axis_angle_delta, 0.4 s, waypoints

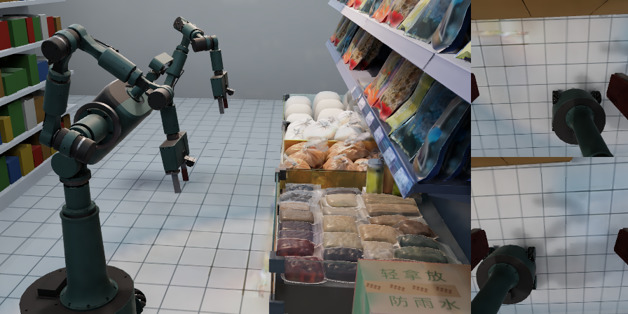R 600 -377 219, 14 -1 -99, 0 -100 1, 86. L 617 281 290, 14 -1 -99, 0 -100 1, 86. Base. Camera 973 -1731 812, -14 93 -34, 99 15 0

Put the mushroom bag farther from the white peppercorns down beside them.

right position: 0.0 0.0 0.0
left rotation: 0.85 0.13 -0.51 0.1
base: 2.0 0.1 0.0
